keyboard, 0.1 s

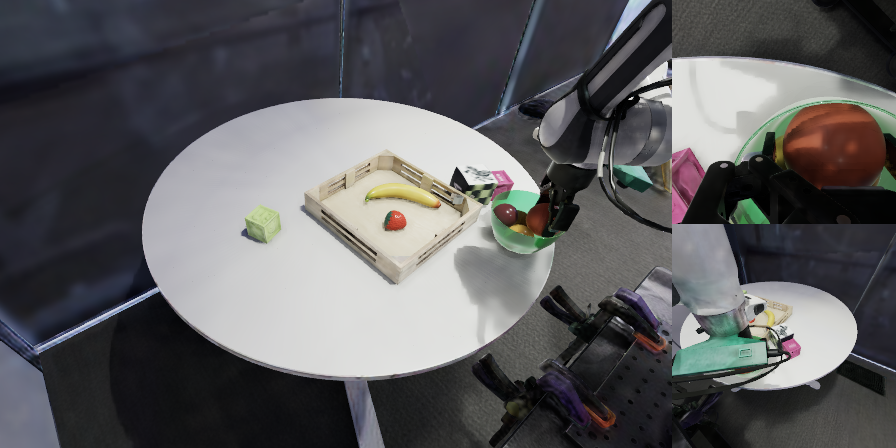R 447 544 565, 1 100 0, -21 1 -98, 83. Camera 607, 1 70 71, 100 -1 0

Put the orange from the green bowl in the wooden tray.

-
